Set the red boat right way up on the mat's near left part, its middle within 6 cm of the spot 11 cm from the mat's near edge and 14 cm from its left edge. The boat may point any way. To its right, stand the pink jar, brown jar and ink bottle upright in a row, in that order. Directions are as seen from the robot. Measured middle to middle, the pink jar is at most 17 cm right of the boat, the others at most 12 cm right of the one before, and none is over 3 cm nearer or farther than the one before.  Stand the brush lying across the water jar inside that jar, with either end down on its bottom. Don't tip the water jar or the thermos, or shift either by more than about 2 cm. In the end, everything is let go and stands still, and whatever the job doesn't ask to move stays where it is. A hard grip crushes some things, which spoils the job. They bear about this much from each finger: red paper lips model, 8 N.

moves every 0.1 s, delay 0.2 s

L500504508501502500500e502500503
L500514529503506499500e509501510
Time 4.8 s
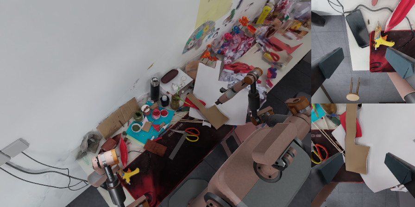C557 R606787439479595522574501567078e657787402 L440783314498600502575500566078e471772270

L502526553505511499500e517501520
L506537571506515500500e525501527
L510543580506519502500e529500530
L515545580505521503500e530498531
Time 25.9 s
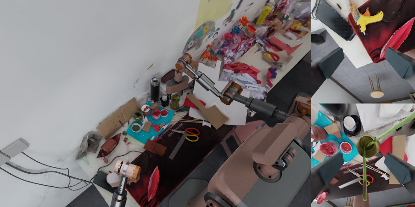C557 R534791449500600501592499539077e602748416 L463788309499600500597501526078e455767248

R492489503505489503500
R490489502507485504500
R490490501507484505500e502510494
R490491500507484506500e504511494
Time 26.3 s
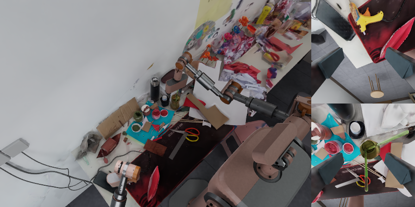C557 R532788450497600505587500548077e602747416 L463788309499600500597501526078e455767248

R489492498506485507500
R490492499506484507500
R495496500504491503500
hold
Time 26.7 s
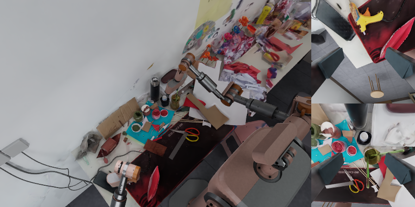C557 R526783450485598514571501570077e604751415 L463788309499600500597501526078e455767248

hold
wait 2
R497503499500498501500e501502499
R491512494500491502500e503507496
R483524487501483503500e505513493
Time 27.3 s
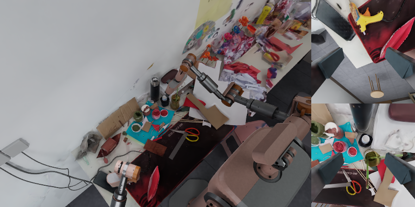C557 R526782450482597516567500574077e605752415 L463788309499600500597501526078e455767248

R477534481501477505500e507518490
R473539476502474506500e508520487
R473541473502474507500e509521486
R475538471502475507500e509520486
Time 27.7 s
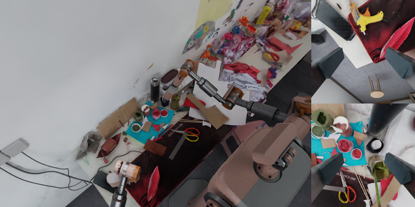C557 R517792445472595512544502590077e607758412 L463788309499600500597501526078e455767248

R479533473502479507500e508518487
R484526478502484506500e507514489
R491517486501490504500e505509493
R497507494500496501500e502504497
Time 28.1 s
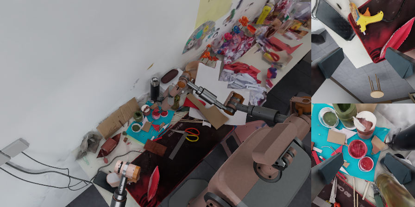C557 R507806435460591504511500599077e610765407 L463788309499600500597501526078e455767248

R500502499
hold
hold
hold
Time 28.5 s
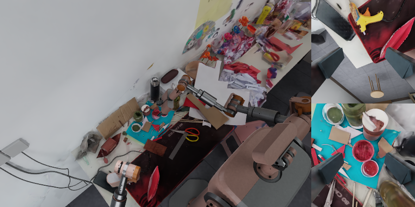C557 R506809432458591502504500600077e611767405 L463788309499600500597501526078e455767248

R499505499
R498510499
R497511499501501500500
R497512499
R496511499
R495511499
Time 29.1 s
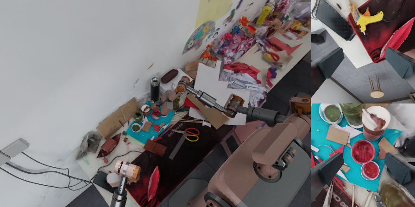C557 R505812432458591503505499600077e611767405 L463788309499600500597501526078e455767248

R495511500
R496511500e500498504
R496510500e500498504
R495510501
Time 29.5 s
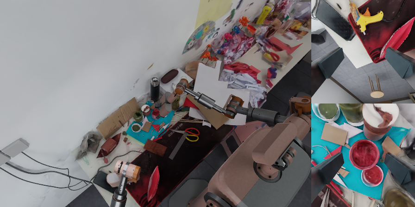C557 R503817431458591503505500600077e610767404 L463788309499600500597501526078e455767248

R495511501
R495510500
R497506499500500500492
R499502499500500500492
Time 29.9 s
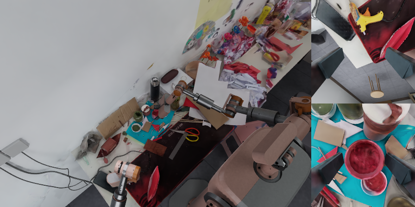C557 R501822432458591503505499600077e610767404 L463788309499600500597501526078e455767248

R500500500500500500484
R500499500500500500484
R500494500500500500484
R500490499500500500484
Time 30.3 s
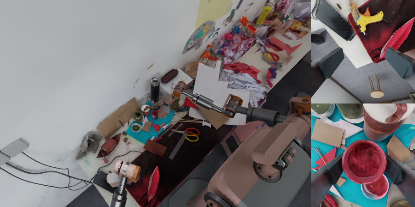C557 R501823432458591503505499600062e609766404 L463788309499600500597501526078e455767248

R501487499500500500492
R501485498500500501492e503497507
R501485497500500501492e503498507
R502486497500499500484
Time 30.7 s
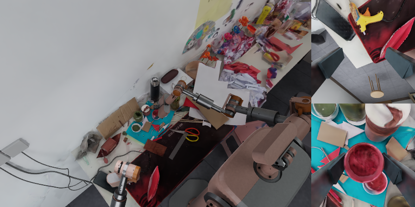C557 R501819431458591503505500600060e609766404 L463788309499600500597501526078e455767248

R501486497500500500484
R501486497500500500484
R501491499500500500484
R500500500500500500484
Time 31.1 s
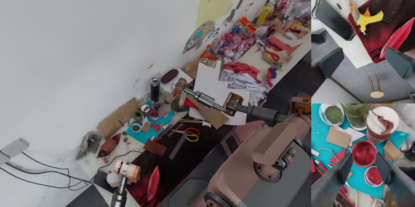C557 R501814430458591502505500600043e610765406 L463788309499600500597501526078e455767248

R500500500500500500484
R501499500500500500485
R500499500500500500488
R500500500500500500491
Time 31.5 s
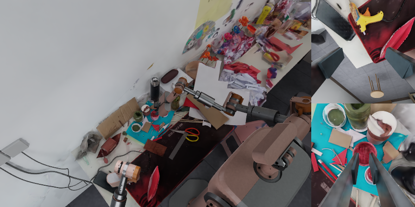C557 R501812429458591502505500600015e610765406 L463788309499600500597501526078e455767248

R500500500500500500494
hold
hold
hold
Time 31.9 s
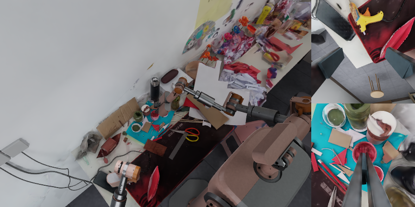C557 R501812429458591502505500600000e610765406 L463788309499600500597501526078e455767248

R500500500500500500540
R500500500500500500540
R500500500500500500540
R500499500500500500539
R500500500500500500527
R500500500500500500506
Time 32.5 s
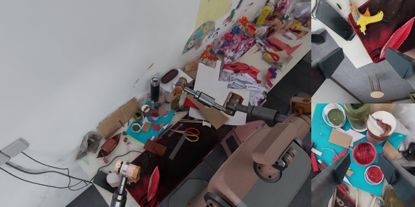C557 R502812429458591502505500600061e610765406 L463788309499600500597501526078e455767248

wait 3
R501505501
R501510501
R499512501
R498512500
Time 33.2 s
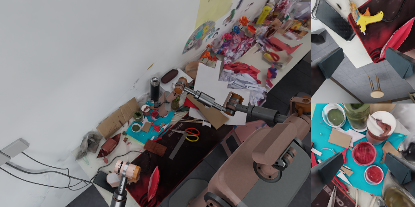C557 R501812430457590503505499600078e610765406 L463788309499600500597501526078e455767248

R496511500
R495510500
R497506500
R498506500
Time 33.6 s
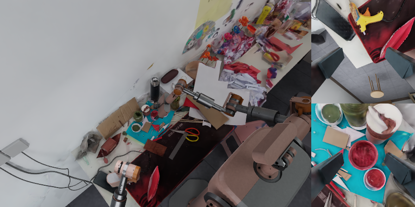C557 R501816430457590502505500600078e610766406 L463788309499600500597501526078e455767248

R497507500
R497507500
R497506500
R497506500
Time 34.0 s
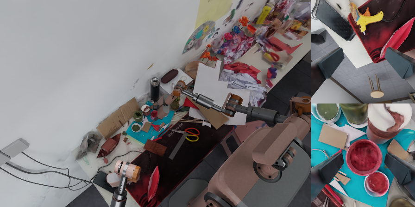C557 R499820430458591502505500600078e609765405 L463788309499600500597501526078e455767248

R497506500
R498504500
R499501499500500500492
R500500499500500500492
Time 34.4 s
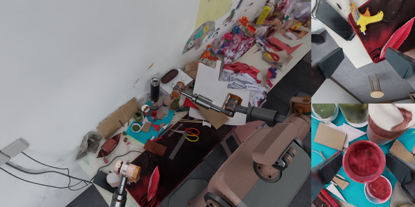C557 R498823430458591502505500600078e608765404 L463788309499600500597501526078e455767248

R500500500500500500484e501497505
R500500500500500499484e500497505
R501496501500500499484
R500493500500500500484
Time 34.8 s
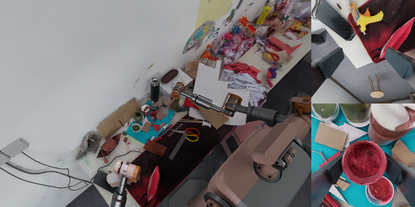C557 R498823430458591502505500600062e608765405 L463788309499600500597501526078e455767248

R501492500500500500492
R502490500500500500492
R503490500500500500492
R504491500
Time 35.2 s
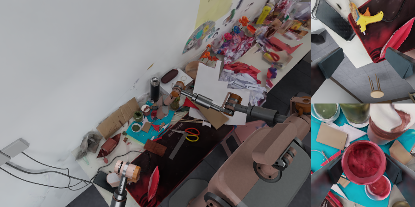C557 R499821430459591502505500600061e608764405 L463788309499600500597501526078e455767248

R502495500
hold
hold
hold
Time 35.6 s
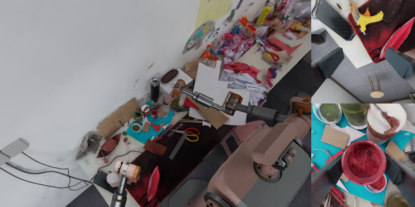C557 R500818430459591502505499600061e609764406 L463788309499600500597501526078e455767248

R497496494500500501490e501500501
R491486478501498503490e500500500
R484476454502495504490e498500499
R482470428503491505490e496498499
R488471405503488505490e496498499
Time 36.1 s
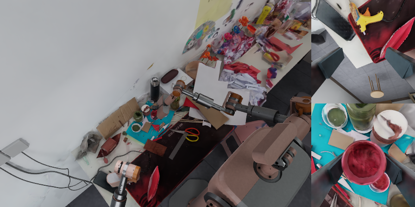C557 R499815427457590503505499600061e609764407 L463788309499600500597501526078e455767248

R502479386502485504490e496498499
R521491376501482501490e496498500
R541504377500481498490e496497500
R556514389500482495490e496497501
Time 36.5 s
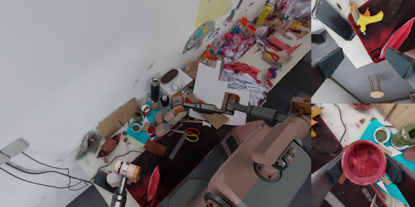C557 R495803384450587496488497599061e608764406 L463788309499600500597501526078e455767248

R562520410501484494490e497497501
R556519435501488494490e497497501
R538514463501492496490e498498501
R516507487501496498490e500499501
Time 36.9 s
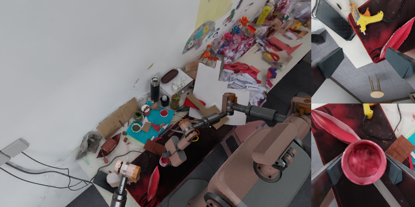C557 R516808342458590485466500594061e606763406 L463788309499600500597501526078e455767248

R504503498
hold
hold
hold
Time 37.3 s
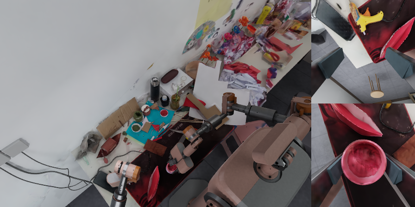C557 R523811335461591484462500592061e606763406 L463788309499600500597501526078e455767248

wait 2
R501505500
R501511500
R501514500e513521486
R501515500e516526481
R501513499
R501513499
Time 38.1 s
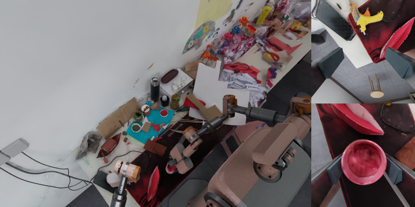C557 R523815336461591484461499592061e608767403 L463788309499600500597501526078e455767248

R500512500e512518484
R500511500e514521479
R501506498499502500517
R501502499499501500517
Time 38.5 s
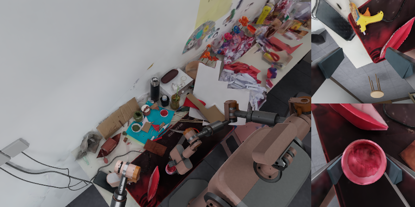C557 R522820336461591485461499592061e613773398 L463788309499600500597501526078e455767248

R501500499500500500507e507511484
Re508514480
R499494497
R496488498
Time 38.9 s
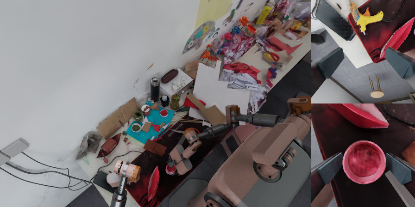C557 R522820336460591485462499592078e615777393 L463788309499600500597501526078e455767248

R496486499
R496486498e497503486
R496487498e497503485
R496487497
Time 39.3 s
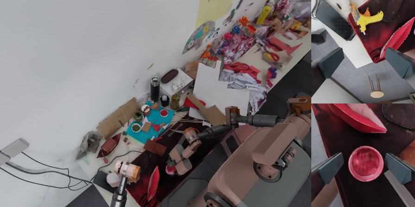C557 R521816335461591485462499593078e614777391 L463788309499600500597501526078e455767248

R496487499
R496486499
R497491499
R499497500
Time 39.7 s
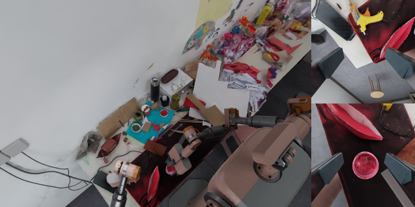C557 R520811334461591484462499593078e612776388 L463788309499600500597501526078e455767248

hold
hold
hold
R497500506e501502497
R485497521500502501500e500500501
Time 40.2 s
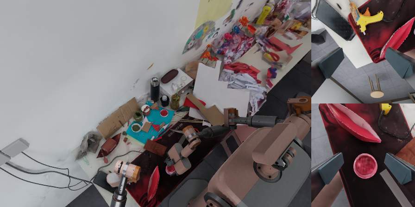C557 R519809334460590484462499593078e610776388 L463788309499600500597501526078e455767248

R472493542499504503500e499497505
R462490564499506504500e499495509
R457489584499508504500e498493512
R459489599498509505500e497492514
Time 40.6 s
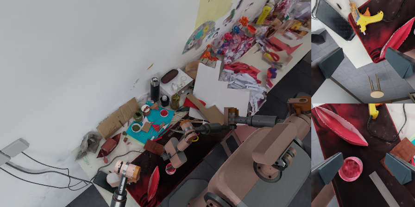C557 R511807346458589485464499593078e610775389 L463788309499600500597501526078e455767248

R465490608498509506500e498491515
R474493613498509505500e498490516
R484497611497509505500e497488517
R493501603497508505500e499489517
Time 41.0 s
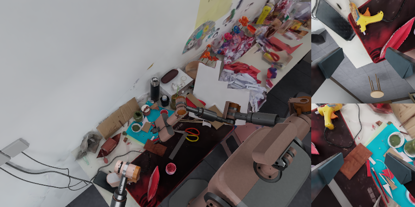C557 R496803386449585489474497596078e609771395 L463788309499600500597501526078e455767248

R501505592497507504500e499489516
R505507577497505504500e499490514
R507507560497504504500e500491512
R507507542497503502500e500494509
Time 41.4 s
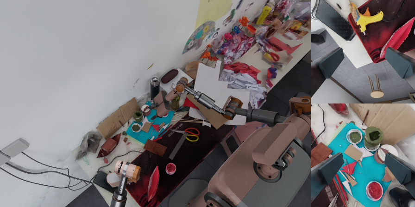C557 R493803426442581491482498598078e608766402 L463788309499600500597501526078e455767248

R505506524e500496505
R503504508e501500501
R502502501
R502503499
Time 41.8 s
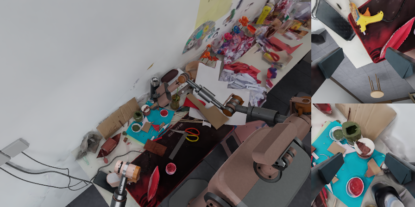C557 R494804441440579491486500599078e608763405 L463788309499600500597501526078e455767248

R502503499
R501503500
R502503500
hold
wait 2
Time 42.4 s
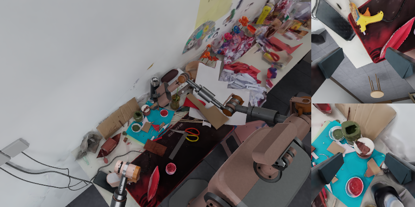C557 R494805441440579491486500599078e608763405 L463788309499600500597501526078e455767248

R496505499500500501500
R493510499
R493512499
R493511499
R492511499
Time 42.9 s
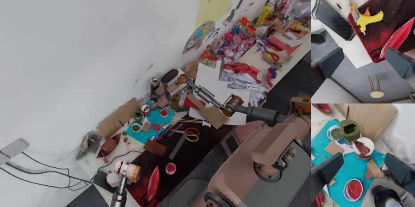C557 R493807442439579491485500599078e607763405 L463788309499600500597501526078e455767248

R491510498
R492510498
R492509498
R492510499
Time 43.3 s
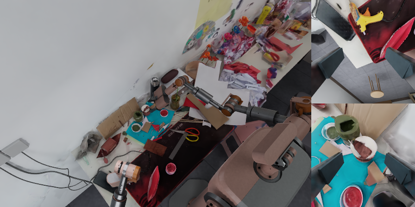C557 R490812441439579491485500599078e605761405 L463788309499600500597501526078e455767248

R492510499
R492509498e497495503
R492509498
R493510499
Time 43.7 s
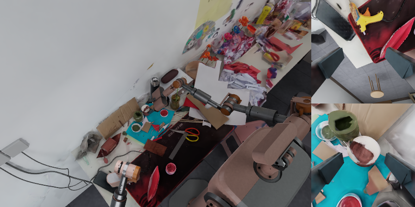C557 R487816441439579491485500599078e603759405 L463788309499600500597501526078e455767248

R493510499
R495505499
R495505499
R494506499
